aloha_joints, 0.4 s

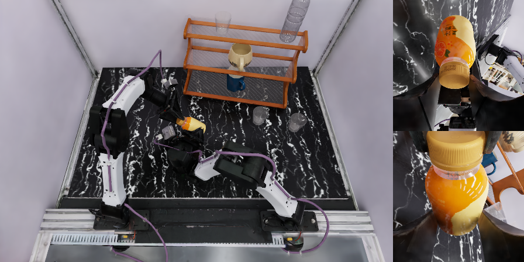R joints 65 133 68 55 73 -42, 342 36 92, 99 -14 -4, -6 -63 77, 54. L joints -11 125 107 -67 49 -6, 369 102 149, -9 -75 -66, -10 -65 75, 40. Camera -168 9 967, 50 2 -86, 1 -100 -2
[-0.197, 2.173, 1.863, -1.176, 0.851, -0.100, 0.43, 1.141, 2.315, 1.186, 0.967, 1.281, -0.730, 0.59]

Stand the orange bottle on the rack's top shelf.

[-0.253, 2.047, 1.787, -1.159, 0.847, 0.842, 0.41, 1.144, 2.314, 1.180, 0.974, 1.266, -0.730, 0.32]
